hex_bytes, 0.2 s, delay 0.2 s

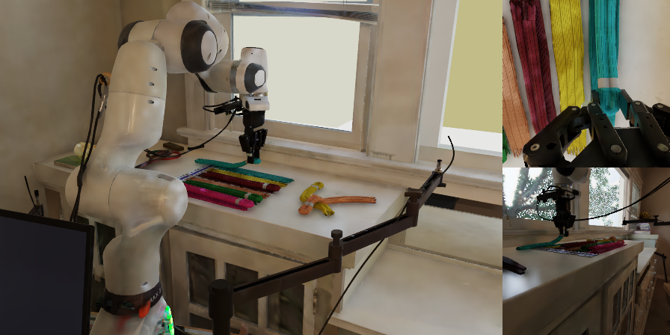R 10 460 1473, 0 100 -1, 53 1 85, 30. Camera 513, 0 32 95, 100 -1 0

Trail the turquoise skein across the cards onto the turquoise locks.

6C47FC849800800800FFF
